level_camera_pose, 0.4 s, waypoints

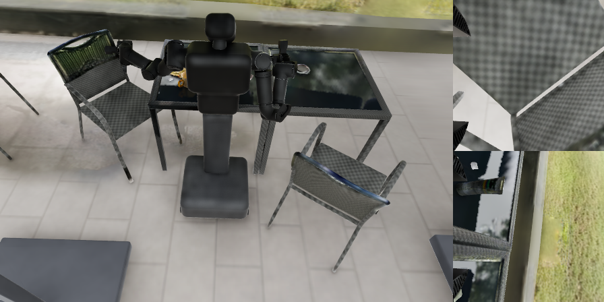R 340 1069 1739, -24 29 93, 97 0 25, 94. L -680 1290 1845, -25 94 25, -13 -29 95, 94. Camera 1299, 3 76 64, 100 -4 0
R585767685476529593597500525094 L330823711475594525487471595094

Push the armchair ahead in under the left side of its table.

L312823691474593526443464574094
